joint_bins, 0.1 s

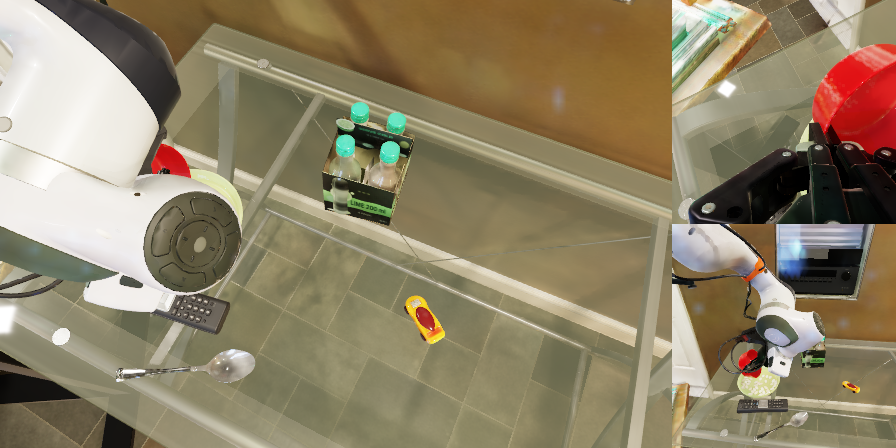R joints 2 13 -4 -130 29 103 39, 372 109 131, -53 49 -69, 79 59 -19, 4. Camera 639 -186 633, 3 45 -89, 100 -7 0

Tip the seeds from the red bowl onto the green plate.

128 124 128 125 122 139 123 0
